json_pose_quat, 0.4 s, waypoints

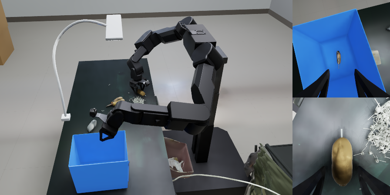R 314 -210 17, -6 7 -100, 78 62 -1, 59. L 523 477 245, 49 -13 -86, -25 -97 1, 45. Camera 432 1384 1056, -9 -82 -56, -99 11 0
{"right": {"position": [0.314, -0.210, 0.017], "rotation": [0.042, -0.434, -0.900, -0.016], "gripper": 0.059}, "left": {"position": [0.523, 0.477, 0.245], "rotation": [0.035, 0.958, -0.121, 0.258], "gripper": 0.045}}

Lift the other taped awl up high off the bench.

{"right": {"position": [0.315, -0.210, 0.016], "rotation": [0.040, -0.433, -0.900, -0.017], "gripper": 0.000}, "left": {"position": [0.522, 0.478, 0.245]}}
